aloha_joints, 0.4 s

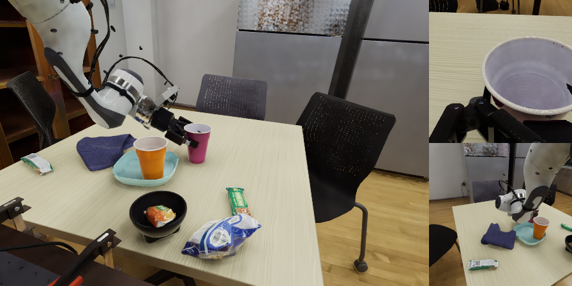R joints 31 71 -26 -78 -49 122 -47, 693 -70 76, 16 -89 -42, -98 -17 0, 80. Camera -2 -345 421, 86 28 -43, 33 -94 5
[0.537, 1.237, -0.454, -1.366, -0.852, 2.122, -0.814, 0.91]

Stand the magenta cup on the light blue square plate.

[0.561, 1.127, -0.469, -1.461, -0.875, 2.123, -0.833, 0.91]
